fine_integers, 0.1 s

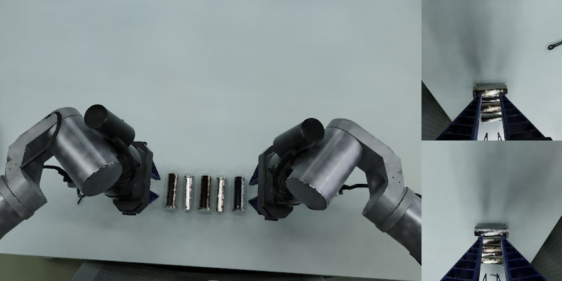R 326 -52 51, 0 24 -97, -100 -3 -1, 30. L 326 128 47, 0 -25 -97, 100 0 0, 31. Camera 141 14 1122, 25 2 -97, 6 -100 0
32647,-5220,5103,-21183,20591,2459,3035,32618,12818,4726,20895,20866,-2585,3071

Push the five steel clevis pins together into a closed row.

32568,-5226,4877,-20897,20912,2693,3082,32612,12824,4727,20912,20857,-2591,3074
